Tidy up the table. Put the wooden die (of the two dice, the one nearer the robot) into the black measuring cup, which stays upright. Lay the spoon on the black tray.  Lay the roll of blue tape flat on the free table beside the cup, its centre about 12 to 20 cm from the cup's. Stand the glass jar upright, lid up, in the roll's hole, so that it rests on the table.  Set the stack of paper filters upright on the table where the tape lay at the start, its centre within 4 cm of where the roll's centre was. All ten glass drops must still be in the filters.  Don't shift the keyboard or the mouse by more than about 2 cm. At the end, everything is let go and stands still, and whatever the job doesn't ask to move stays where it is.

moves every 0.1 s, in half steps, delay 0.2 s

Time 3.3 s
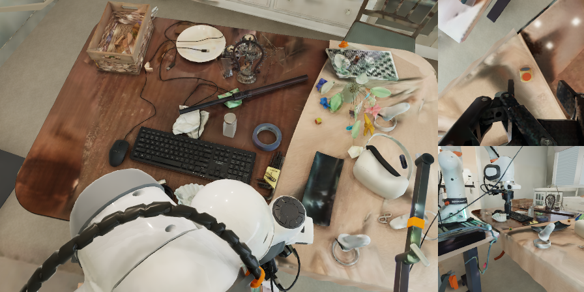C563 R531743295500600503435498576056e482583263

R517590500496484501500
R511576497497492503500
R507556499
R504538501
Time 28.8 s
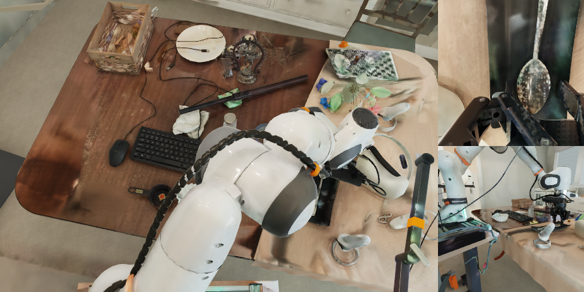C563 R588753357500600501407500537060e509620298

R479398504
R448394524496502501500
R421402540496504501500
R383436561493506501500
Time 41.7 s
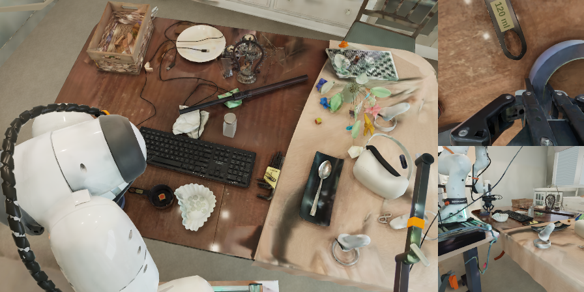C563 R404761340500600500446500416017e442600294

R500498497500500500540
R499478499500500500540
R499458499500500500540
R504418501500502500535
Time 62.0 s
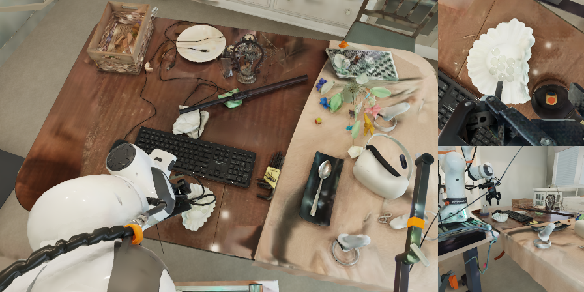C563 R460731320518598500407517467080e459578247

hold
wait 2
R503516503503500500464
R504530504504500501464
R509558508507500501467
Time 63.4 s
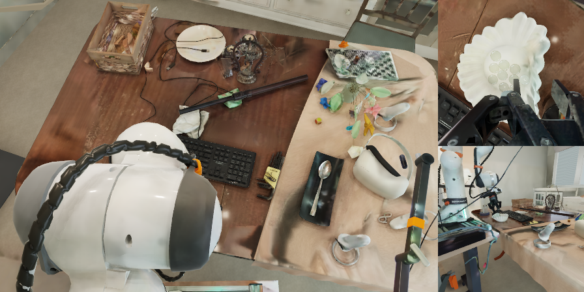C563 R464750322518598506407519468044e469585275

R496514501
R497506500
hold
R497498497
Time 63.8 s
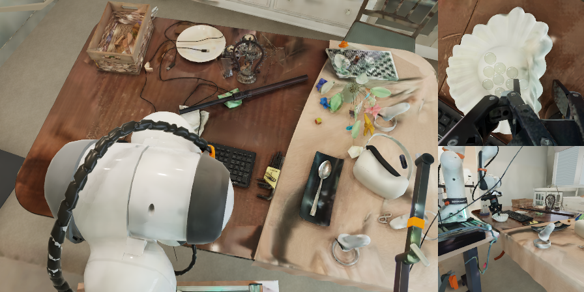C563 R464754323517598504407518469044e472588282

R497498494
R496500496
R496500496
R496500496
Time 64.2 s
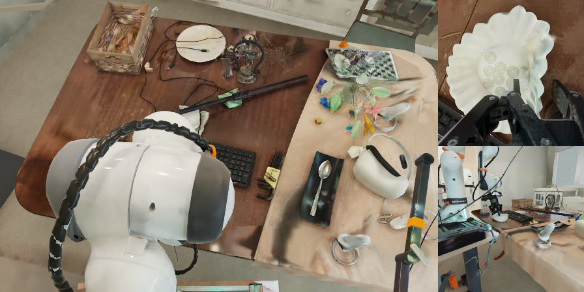C563 R464754323517598505407517468044e472588282

R497498497
hold
hold
hold
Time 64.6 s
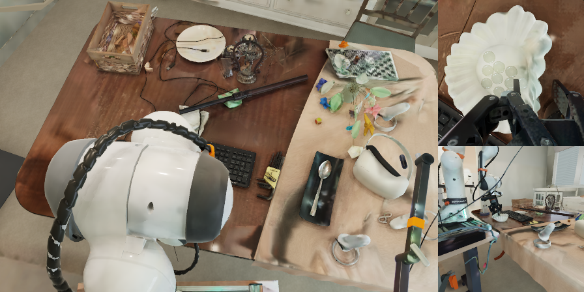C563 R463754323516599505407517468044e472588282

hold
R500498497500500500460
R501498499500500500460
R500498500500500500460
R501498501500500500468
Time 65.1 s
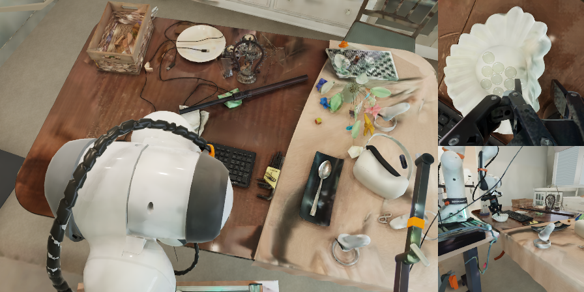C563 R463754322516599505407517468031e472588282

R501498501500500500477
R501498501500500500487
hold
hold
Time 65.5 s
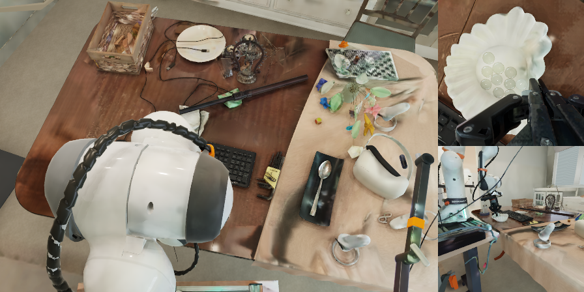C563 R463754322516599505407517468003e472588282

hold
hold
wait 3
R504486499
R507470499
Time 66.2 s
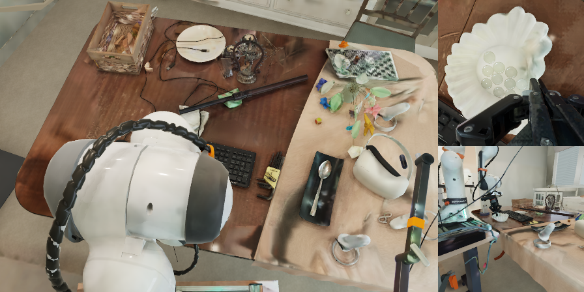C563 R463753323516599505407517468003e472588281

R518444507500502500496
R531422517501506499497
R557414545503516497497
R577416565504524496497
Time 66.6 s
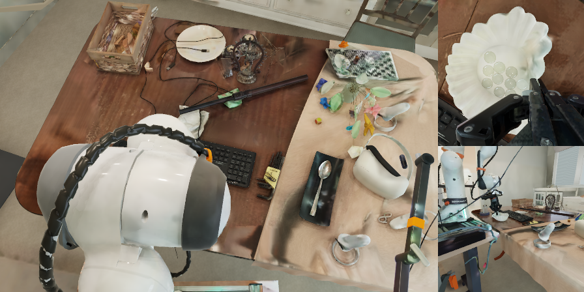C563 R465750324515599503406515470003e470585277

R595438586503532494497
R604462597500538494497
R604484611497542494497
R602500621496546496497
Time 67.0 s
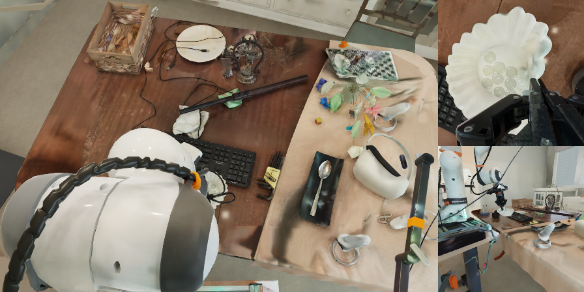C563 R476739335516599504402516486003e469582269

R601512628493548499497
R601522631493550501497
R601528634493552501497
R599530635493554501497
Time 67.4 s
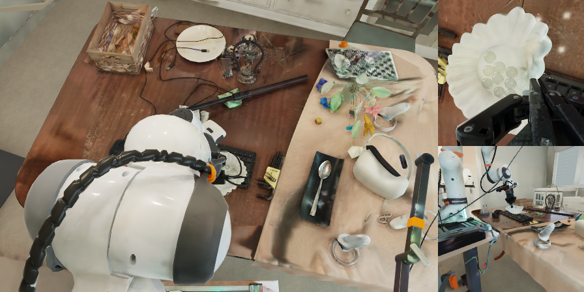C563 R492735352517598501402517508003e473585275

R599530635494556500497
R598528637494556500497
R599528638494556500497
R601528637493556501497
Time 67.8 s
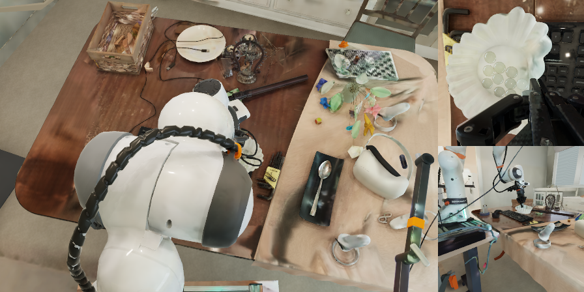C563 R507735370516599497407517532003e480592286

R601530637493556501497
R599534635493554501497
R590548623494550500497
R580562610494546500497e533638597
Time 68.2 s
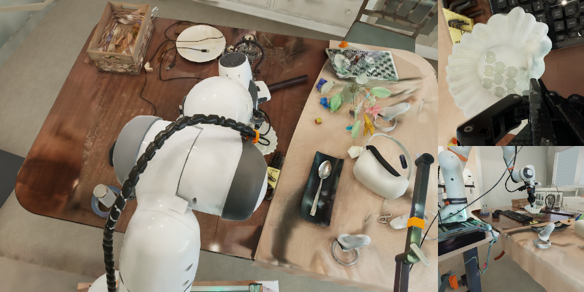C563 R521735388514599493418516554003e487603297

R557582582494534500497
R538596558493526499497
R517596537492516497497
R507586521492512497497
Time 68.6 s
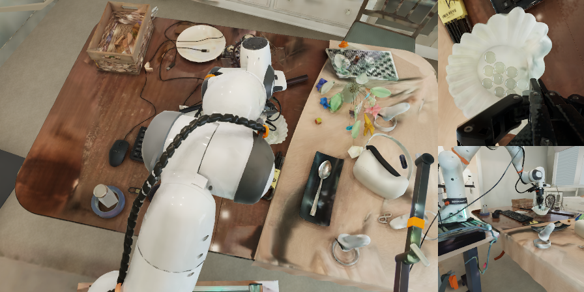C563 R531741400512599491427514567003e491616306

R503568511492510497497
R503552508494508497497
R504534504494508497497
R504524504494508497497
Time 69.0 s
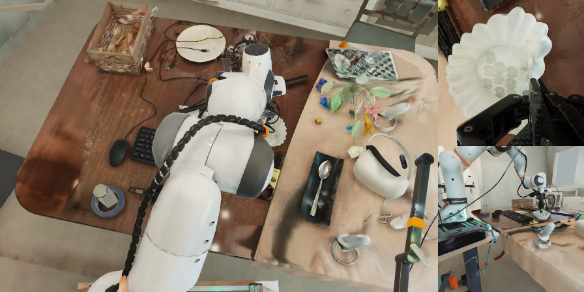C563 R532750402511599490429515568003e492624311

R503520503496508496497
R501520501494508497497
R501520499494506497497
R501520499494506497497
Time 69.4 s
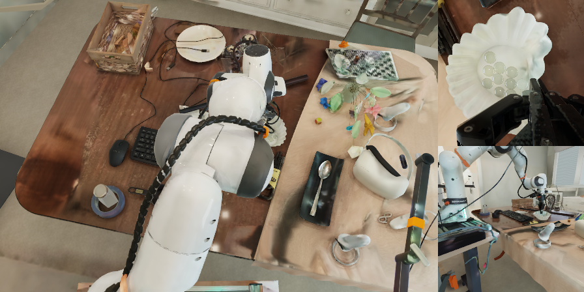C563 R532751403511599490429515569003e493626311

R501520499494506497497
R501514499494504497497
R503506500
R501504499
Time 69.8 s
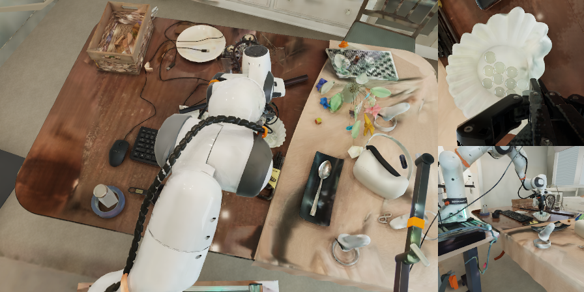C563 R532753403511599488431517570003e492627312

hold
hold
hold
hold
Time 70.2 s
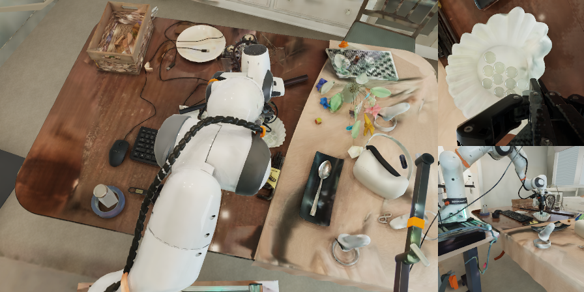C563 R532753403512598487431518570003e492629313

hold
hold
hold
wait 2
R500500497501500501540
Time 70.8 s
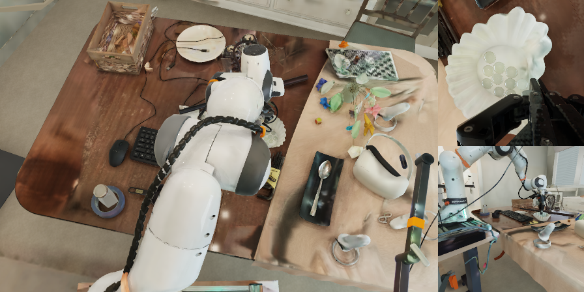C563 R532753403512598486431518570003e492629313

R499500499501500501540
R499500499501500501540
R500496500503500500535
R499478504503500500527
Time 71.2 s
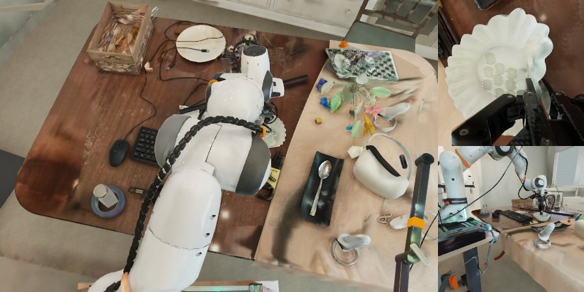C563 R532754402512598486431519570023e492629313

R496462507503500500518
R492428509503500500509
R486400511
R484372507503500503500
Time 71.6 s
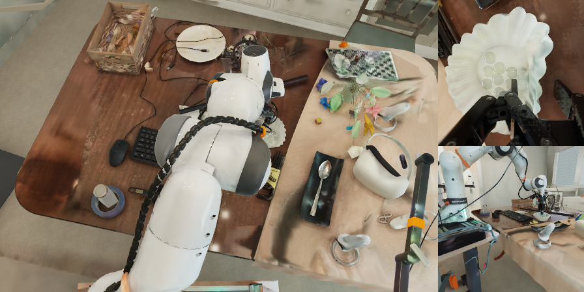C563 R532752404513598487431518570050e492627312

R480354500503500508500
R482362490506500511500
R482376485506500514500
R482406479504498516500
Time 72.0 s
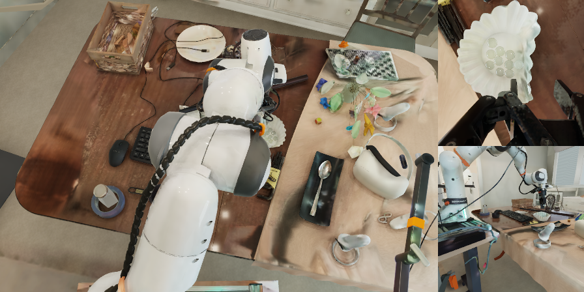C563 R532735408513599491432516571049e491620309

R480428477503496514500
R480456480501496513500
R479476482499496510500
R479486485497496508500
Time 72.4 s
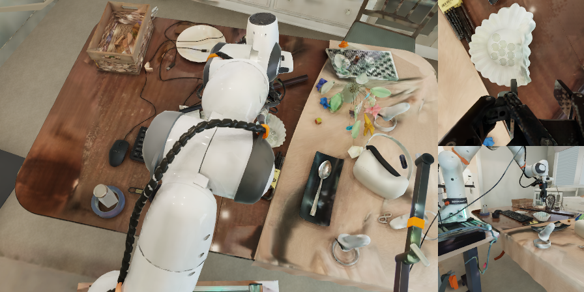C563 R533723407510599494432511572049e491614305

R480490486497496508500
R482488487497496508500
R483488489497496508500
R486486492499496507500
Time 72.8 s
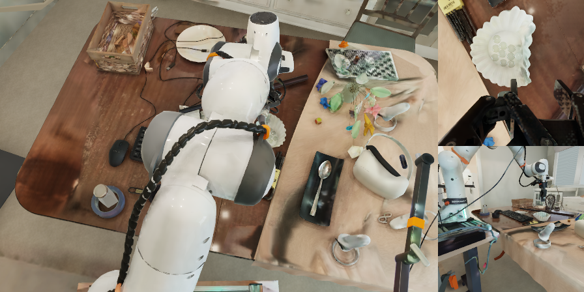C563 R532723406509599494432511572049e491612304

R490488493
R496494496
R499498496
hold
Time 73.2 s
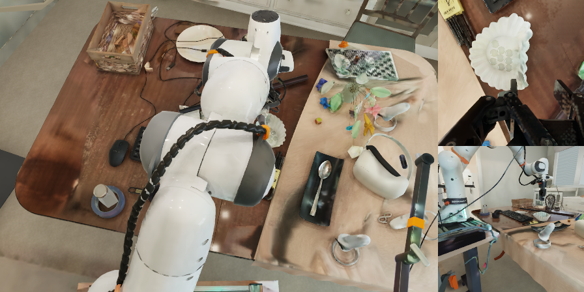C563 R530721405506600494430509571049e491611303

hold
hold
R501502504
R501502504
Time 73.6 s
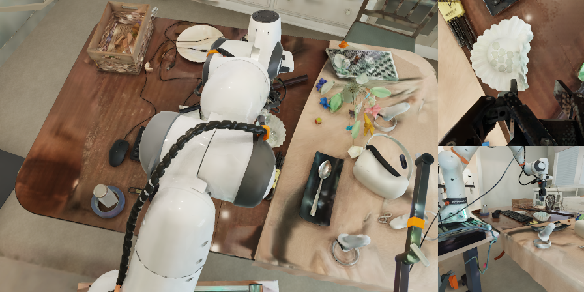C563 R530721405506600494430509571049e491611303

R501502504
R501502504
R501502504
R501502504
R501502504
R501502504
R501502504
R501502504
R501502504
R501502504
R501502504
R501502504
R501502504
R501502504
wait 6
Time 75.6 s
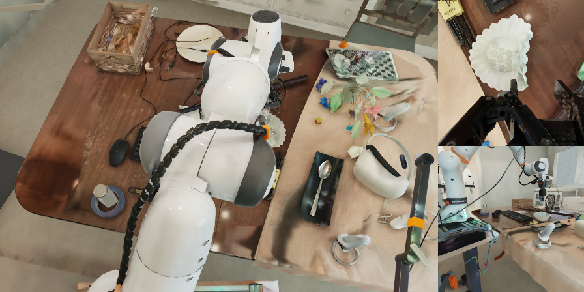C563 R530722405506600494430509571049e491611303

done
